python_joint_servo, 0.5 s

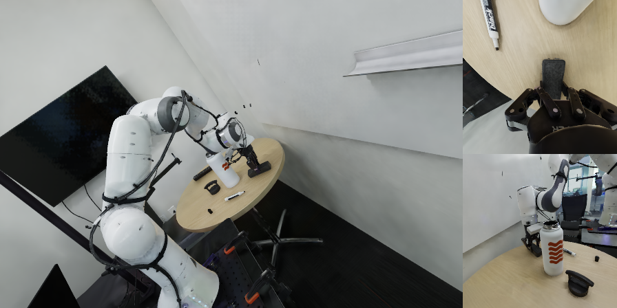R joints 22 45 22 -103 -25 142 89, 472 436 23, -1 0 -100, 51 86 -1, 48. Camera 269 -598 598, 12 92 -37, 77 -32 -55
arm.servo_j([0.381, 0.781, 0.385, -1.792, -0.428, 2.484, 1.546])
arm.gripper.move(0.048)

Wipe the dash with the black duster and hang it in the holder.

arm.servo_j([0.362, 0.690, 0.402, -1.838, -0.411, 2.459, 1.562])
arm.gripper.move(0.007)
